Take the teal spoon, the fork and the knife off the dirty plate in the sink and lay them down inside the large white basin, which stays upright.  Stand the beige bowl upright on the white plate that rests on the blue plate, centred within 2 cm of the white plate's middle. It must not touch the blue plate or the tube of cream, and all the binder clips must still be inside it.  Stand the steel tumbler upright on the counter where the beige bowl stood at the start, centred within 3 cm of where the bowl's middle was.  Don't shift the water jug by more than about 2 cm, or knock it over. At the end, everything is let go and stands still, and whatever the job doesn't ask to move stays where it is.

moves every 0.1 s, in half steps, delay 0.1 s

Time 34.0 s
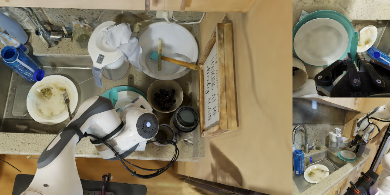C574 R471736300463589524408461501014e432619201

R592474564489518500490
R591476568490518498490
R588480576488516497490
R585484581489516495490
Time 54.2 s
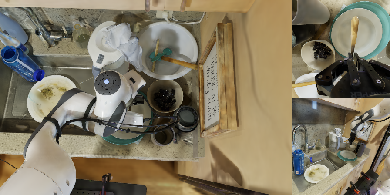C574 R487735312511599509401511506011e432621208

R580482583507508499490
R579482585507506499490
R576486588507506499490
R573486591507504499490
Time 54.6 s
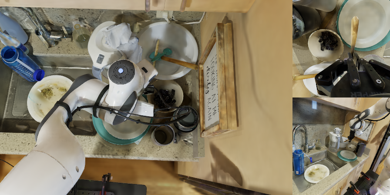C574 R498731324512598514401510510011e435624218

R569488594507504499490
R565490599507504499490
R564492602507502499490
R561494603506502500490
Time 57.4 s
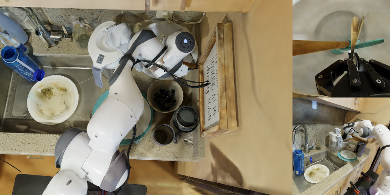C574 R520757378486592536402483505011e463677256

R510514506
R511510505
R511506505
R509508504
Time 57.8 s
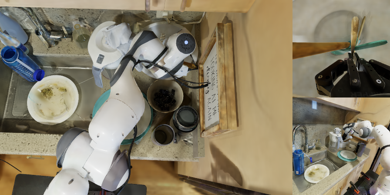C574 R521758378485592536402482504011e464679256

R509508504
R507508503
R506506502
R504504500
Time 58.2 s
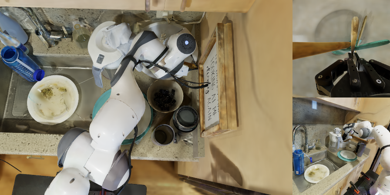C574 R521759379485592536402483504011e464680257

hold
hold
hold
hold
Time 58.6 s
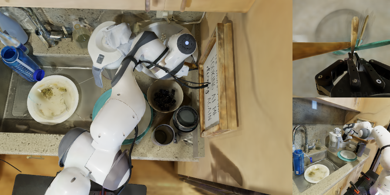C574 R522759379486592537402483504011e464681257

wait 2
R499500497498500499523
R499500497498500499523
R501498498498500499522
R501498498498500499513
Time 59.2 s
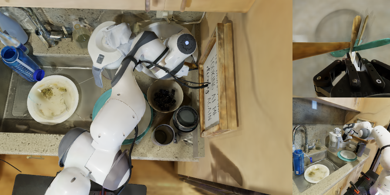C574 R522759379485592537402483504029e464681257

R502470490
R501444481499502497500
R498406458496500494500
R489376433490500492500
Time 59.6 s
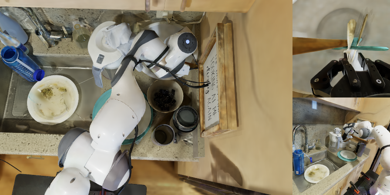C574 R523756379486592537401484504034e464678256

R478388408485496489500
R465412392479494487500
R458440383478494486500
R449470377475494483500
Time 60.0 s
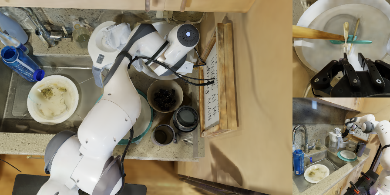C574 R522738370492594532401490503034e459661251

R444486375475494481500
R442494378476494479500
R441504382478494476500
R441512382480494474500
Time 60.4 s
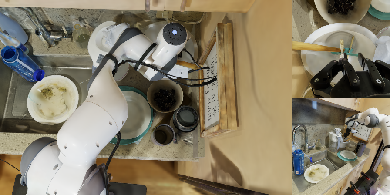C574 R517736355500598519400500499034e451648245

R441518387482494475500
R442528389484494476500
R443532394485494479500
R446534402489496480500
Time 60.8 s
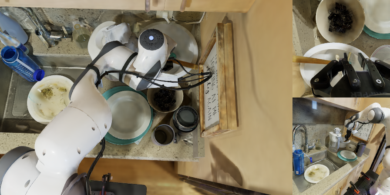C574 R511740342511599508401512495034e444639239

R456526423494496484500
R462524436496496488500
R468522446498498488500
R472520454500498489500
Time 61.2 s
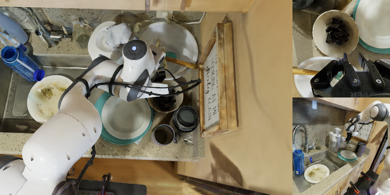C574 R507745333517598503402517492034e440635236

R473518461502498490500
R473514465501498492500
R476510470500498494500
R478506476502498494500
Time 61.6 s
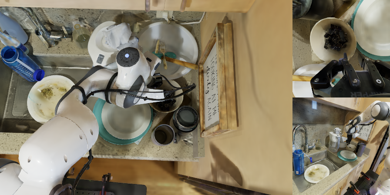C574 R505749328521598501403521491034e438633234

R479504478502498494500
R481504479503498493500
R481504479502498494500
R481500483504498495500
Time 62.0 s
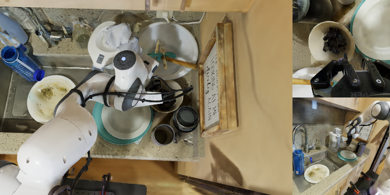C574 R505750326522597500403522490034e438633233

R481498488
R484494491
R485492494
R485492494
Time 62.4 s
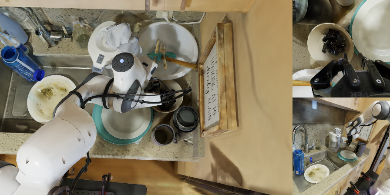C574 R504751325523597501403523489034e437632233

R485492494
R485494494
R490496494
R495498496
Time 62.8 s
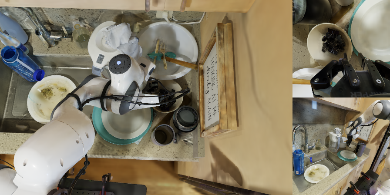C574 R503750325524597502403524489034e437631232

hold
hold
R503502503
R503502503
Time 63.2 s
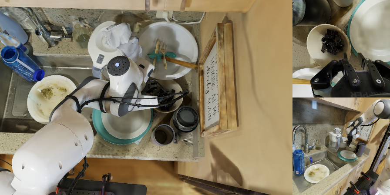C574 R502750324524597503403524490034e436631231

R503502503
R503502503
R503502503
R503502503
R503502503
R503502503
R506524502
R508540501
R510554502
R511556500
R509550499
R507540499
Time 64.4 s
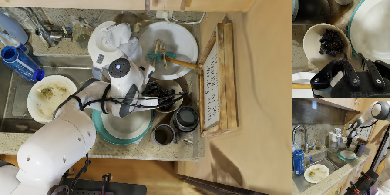C574 R503756324525597502404525489034e437633234

R504526500
R504520500
R504520500
R506522500
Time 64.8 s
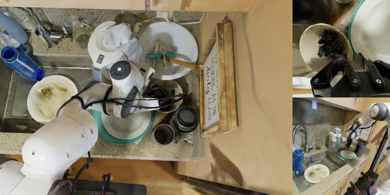C574 R504760324525597502404525488034e438635236

R506524500
R504524502
R503520503
R501514503
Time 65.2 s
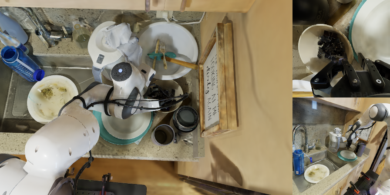C574 R505762324525597502404526489034e438635237

R500508504
R498506504
R498506504
R498506504
R498506504
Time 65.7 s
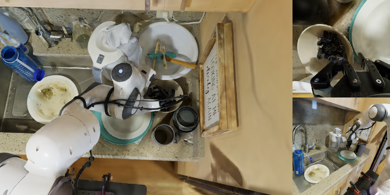C574 R505763324525597502404525489034e438636238

R498504504
R498502504
hold
hold
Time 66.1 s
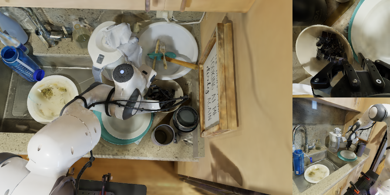C574 R505764324524597503403524491034e439636238

hold
hold
hold
hold
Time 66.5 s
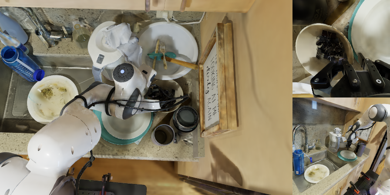C574 R505764324524597503403524490034e439636238

hold
R500500500500500500466
R501500498500500500466
R501500498500500500469
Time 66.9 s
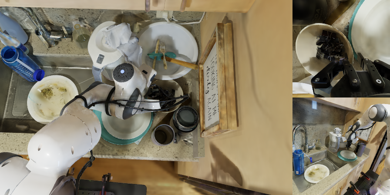C574 R505764324524597503404524489021e439636238

R501500498500500500479
R500500500500500500489
R498500499500500500493
R499500497496500498493
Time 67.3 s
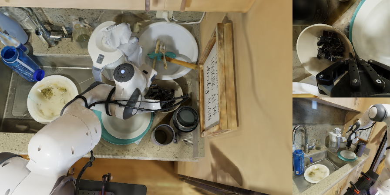C574 R505764324524597503404524490006e439636238

R502498496494500498493
R503494493490502494493
R506488492484502491493
R505480487479504487493
R506472485476506486493
R504462484476506486493
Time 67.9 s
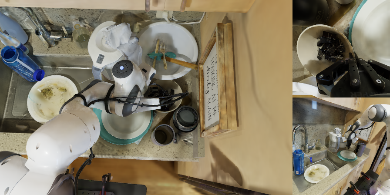C574 R504763323525597496404525487006e438637239

R502450486478504486493
R497442486483504489493
R492438484489504491493
R489438480492504492493
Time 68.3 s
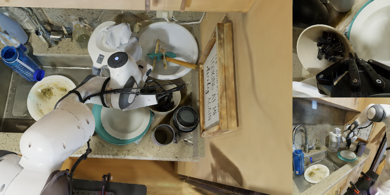C574 R502761321526596487404525485006e436637239

R485436474495504496493
R480438470499502497493
R475440466
R469446461503502499493
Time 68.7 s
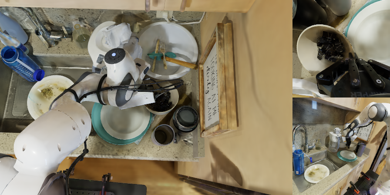C574 R499757320525596485404523485006e435635237

R464452457503502499493
R464454457505502498493
R468458458505502498493
R473460465508502497493
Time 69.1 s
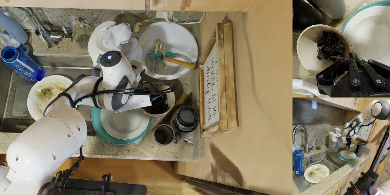C574 R494755316523596486403521485006e433631233

R483462473506502496493
R488464478509502495493
R489466480509502495493
R486466481509502495493
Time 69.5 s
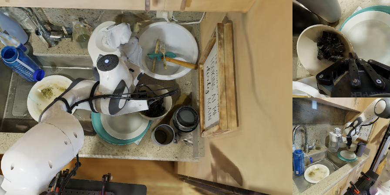C574 R492753314522597487403520485006e433629229

R484466480509502495493
R485466483508502492493
R491468485508502492493
R494468489508502492493
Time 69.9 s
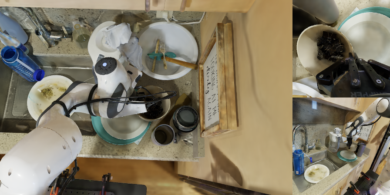C574 R490753312521597488403519485006e433628227

R499470491505502493493
R501470492505502493493
R503470493505502493493
R503470493505502493493
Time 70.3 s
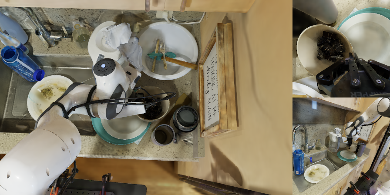C574 R489753312521597489403519486006e432627226

R500474494505502493493
R500482494
R500490496
hold
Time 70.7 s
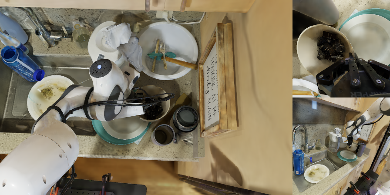C574 R489749311523597491403522487006e432626223

R502504501
R503504503
R503504503
R505504504
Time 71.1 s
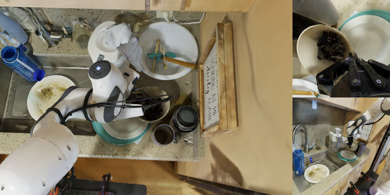C574 R489749310524597491403522487006e432625222

R505504504
R505504504
R503504503
R502504505
R502502505
R502502505
R502500505
R502498505
R503498503
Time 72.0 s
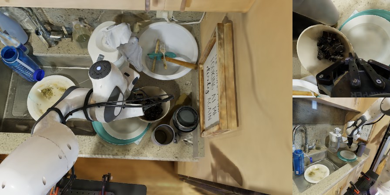C574 R489749311524597491403523487006e432626222

hold
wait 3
R476500490502494501493
R454498485506490502493
R431500478508486501493
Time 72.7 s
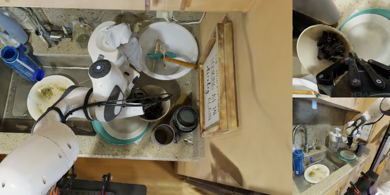C574 R489749311524597491404523486006e432626222

R417500470512484503493
R410500462512484503493
R409502458514486504493
R410506456514486504493
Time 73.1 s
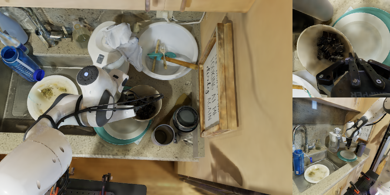C574 R480751310525597496405524479006e430624219

R413510455514488504493
R434504462511492505493
R443508465509494504493
R450510470509494504493
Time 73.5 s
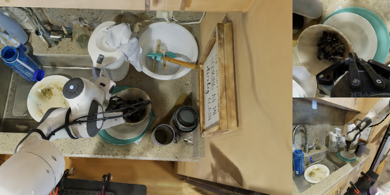C574 R469754306524597502406524475006e429622213

R452514474509494504493
R462508478507496503493
R469510481506498502493
R476508484
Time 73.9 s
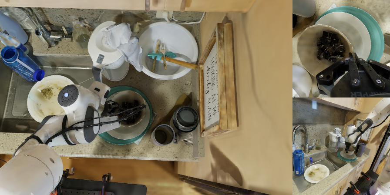C574 R465757304524597504407524473006e429621212

R480510485
R481512488
R483516489
R484518491
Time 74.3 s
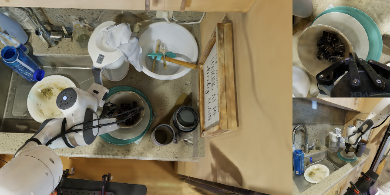C574 R463759303524597505407524473006e429622212

R484520491
R485514494
R487508495
R487504495
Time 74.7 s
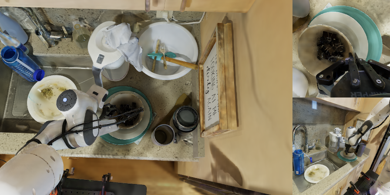C574 R463761303524597505407524473006e429622214

R488502493
R488502493
R490502494
R492502492
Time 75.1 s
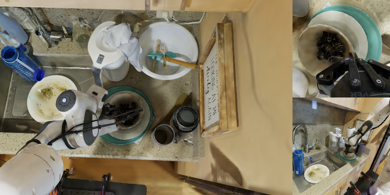C574 R462761303524597506407525473006e429622214

R493502491
R493502491
R496502490
R498502490
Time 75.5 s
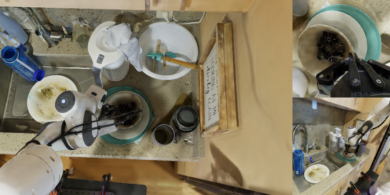C574 R461761303523597507407524473006e429622213

R500502494
R502502494
R503502497
R503502497
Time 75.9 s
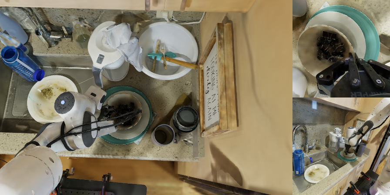C574 R461761303523597507407524473006e429622213

R503502497
R503502497
R503502497
R503502497
R503502497
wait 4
R501502498500500500523
R501502498500500500523
R500500500500500500523
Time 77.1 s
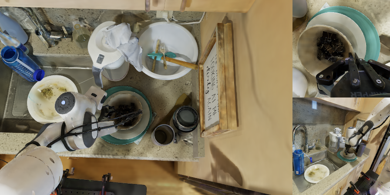C574 R461762301523597506407524473016e429622212

R500496506502498501513
R491450507
R486408503499496502500
R494370493495494507500
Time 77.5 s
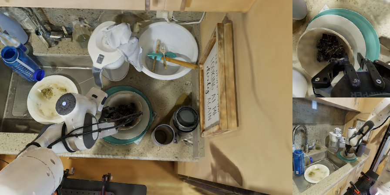C574 R462761301523597506406524474029e429621210

R504346484494492510500
R528348475491490516500
R551360467490488520500
R567392465490488520500
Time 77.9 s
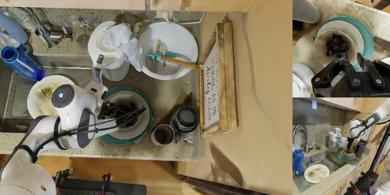C574 R465741299520598503406520471029e429619196

R572420467490488518500
R564444477493488517500
R563456479494488515500
R567460480494488515500
